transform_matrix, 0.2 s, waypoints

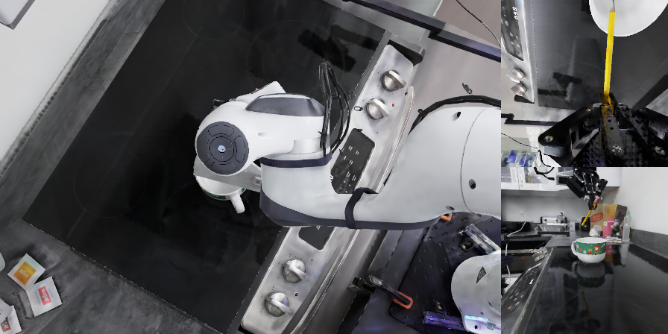R 582 -47 213, 13 -48 -87, 97 24 2, 6. Camera 411 268 1152, 12 -22 -97, -88 -48 0
matrix: -0.197 0.972 0.131 0.582 0.847 0.236 -0.477 -0.047 -0.495 0.017 -0.869 0.213; gripper: 0.006

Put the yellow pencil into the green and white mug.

matrix: -0.179 0.978 0.111 0.596 0.816 0.211 -0.538 -0.040 -0.549 -0.005 -0.836 0.205; gripper: 0.000
